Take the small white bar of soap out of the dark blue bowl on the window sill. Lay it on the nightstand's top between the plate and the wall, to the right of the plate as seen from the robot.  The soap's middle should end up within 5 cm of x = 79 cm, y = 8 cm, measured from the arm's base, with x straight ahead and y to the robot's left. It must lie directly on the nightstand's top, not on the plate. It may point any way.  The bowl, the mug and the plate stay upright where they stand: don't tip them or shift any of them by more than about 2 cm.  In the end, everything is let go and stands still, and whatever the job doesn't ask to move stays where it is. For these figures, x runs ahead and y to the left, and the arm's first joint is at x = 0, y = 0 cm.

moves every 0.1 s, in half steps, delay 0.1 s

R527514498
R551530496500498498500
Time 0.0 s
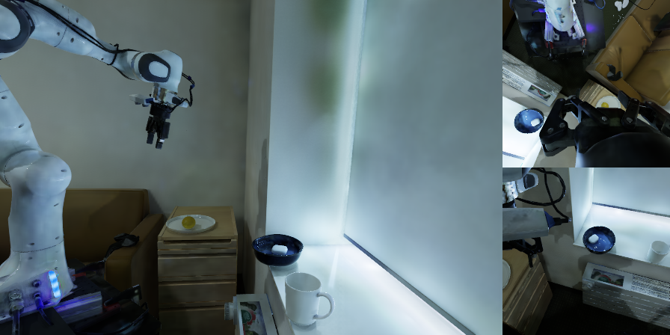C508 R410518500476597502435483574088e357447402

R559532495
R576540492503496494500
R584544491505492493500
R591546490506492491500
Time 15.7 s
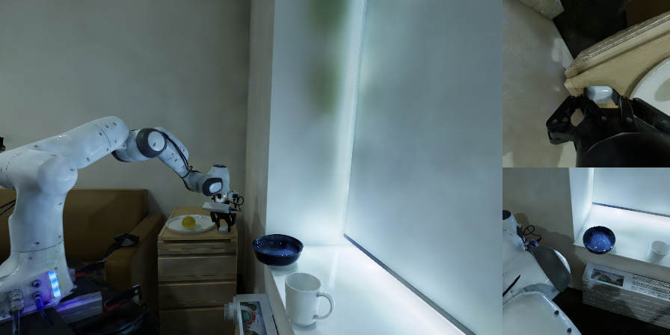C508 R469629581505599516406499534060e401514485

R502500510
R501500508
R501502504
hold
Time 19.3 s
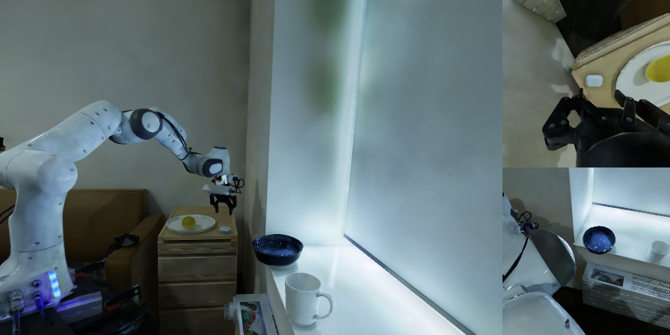C508 R469606579504599516406498534076e399497481

R501500506
R501500506
R501500506
R501500506
R501500504
R501502504
R502502502
R500504502
R500504502
R500504502
R500504502
R500504502
hold
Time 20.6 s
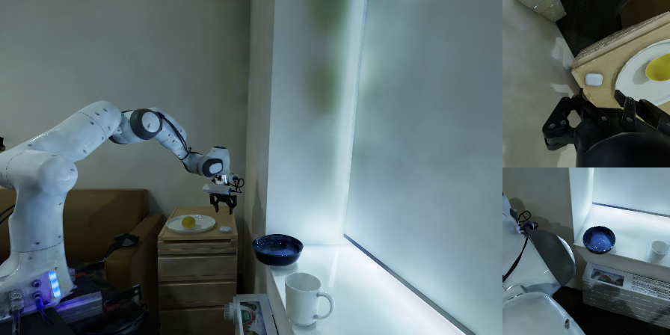C508 R469606580504598517406498535076e399497481

hold
hold
hold
hold
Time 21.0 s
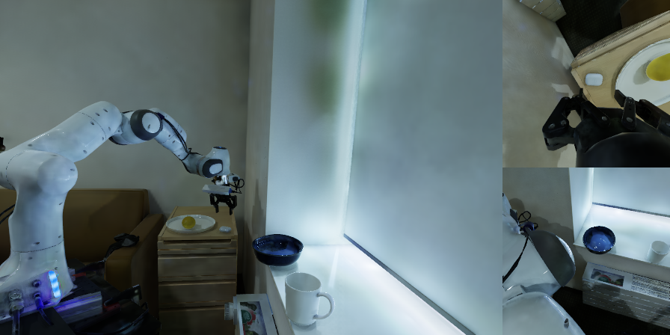C508 R469606580504598517406498534076e399498481

hold
hold
hold
hold
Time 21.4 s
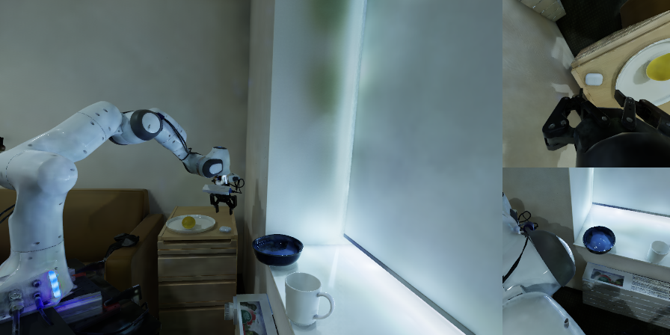C508 R469606580504598517406498535076e399498481

done
